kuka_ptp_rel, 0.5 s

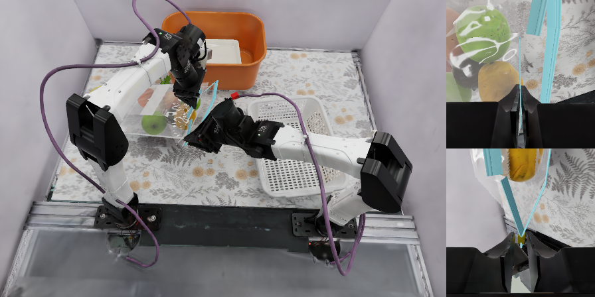R joints 61 89 61 -7 3 84, 194 113 180, 43 70 -57, -17 -56 -81, 15. L joints -29 103 102 -70 4 -12, 316 113 184, 23 -21 -95, -29 -95 14, 1. Camera -180 20 853, 46 0 -89, 4 -100 2

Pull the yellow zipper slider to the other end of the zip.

R: PTP_REL {A1 0.27, A2 -0.05, A3 -0.24, A4 0.36, A5 -0.06, A6 -0.12}
R: GRIP(0.0)
L: PTP_REL {A1 -0.53, A2 0.15, A3 -0.31, A4 0.54, A5 -0.43, A6 -0.41}
L: GRIP(0.2)
